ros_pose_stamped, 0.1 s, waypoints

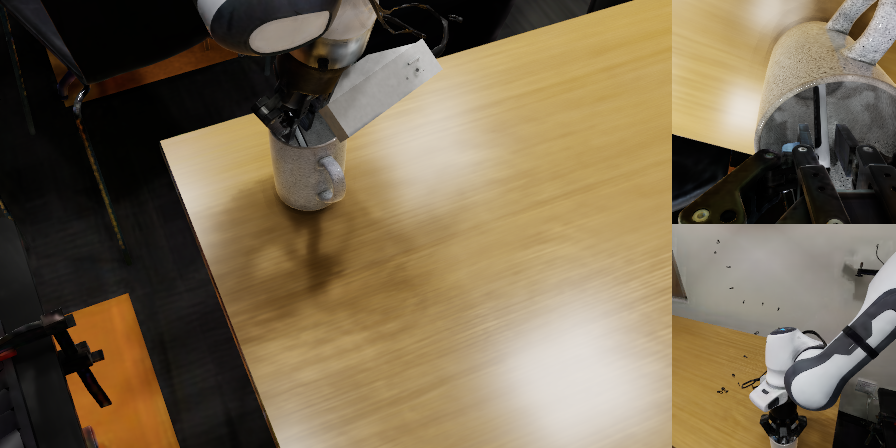R 535 166 94, -9 25 -97, -95 -30 1, 24. Camera 288 -441 798, 26 53 -81, 90 -44 0
pose: {position: {x: 0.5347, y: 0.1660, z: 0.0941}, orientation: {x: -0.799, y: 0.587, z: 0.109, w: 0.075}}
gripper: {position: 0.0242}

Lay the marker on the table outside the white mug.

pose: {position: {x: 0.5345, y: 0.1651, z: 0.0962}, orientation: {x: -0.800, y: 0.586, z: 0.106, w: 0.076}}
gripper: {position: 0.0241}
